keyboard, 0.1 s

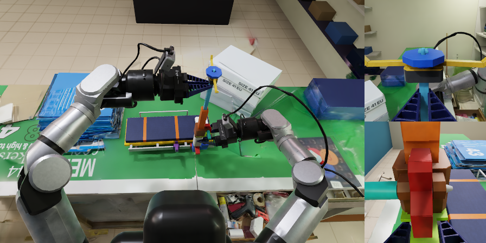R 97 728 457, -98 20 -7, -8 -3 100, 32. L 95 427 448, 100 -4 8, 8 3 -100, 11. Camera 922, 3 81 59, 100 -4 0

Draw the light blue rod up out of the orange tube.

R> x32 L> x11
